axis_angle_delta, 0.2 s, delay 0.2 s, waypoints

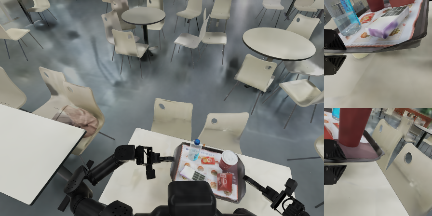R 258 -408 162, 74 42 -52, -19 -62 -76, 10. L 383 22 163, 22 -78 -59, 18 63 -76, 10. Camera -55 78 1170, 66 0 -75, -1 -100 -1

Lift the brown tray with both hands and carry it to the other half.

right position: 1.1 2.7 0.1; rotation: -0.08 -0.52 0.85 1.4; gripper: 0.0
left position: 0.5 2.7 0.0; rotation: 0.00 -0.14 0.99 0.4; gripper: 0.0
